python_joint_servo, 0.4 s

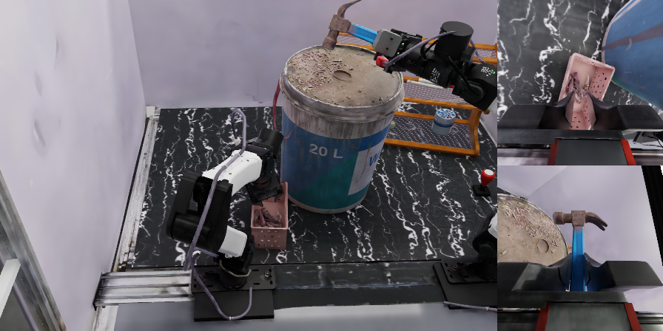R joints 54 69 83 -11 11 -66, 274 -30 490, 73 68 6, 24 -34 91, 25. L joints -26 53 33 -37 -10 -40, 201 213 83, 56 -8 -83, 22 -95 24, 31. Camera -738 297 997, 76 -3 -65, -4 -100 0
right.servo_j([0.947, 1.203, 1.453, -0.187, 0.190, -1.148])
right.gripper.move(0.025)
left.servo_j([-0.458, 0.931, 0.570, -0.647, -0.172, -0.705])
left.gripper.move(0.031)

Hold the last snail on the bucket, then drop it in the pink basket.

right.servo_j([0.850, 1.512, 1.944, -0.689, 0.108, -0.512])
right.gripper.move(0.000)
left.servo_j([-0.262, 0.881, 0.768, -0.798, -0.076, -0.585])
left.gripper.move(0.032)
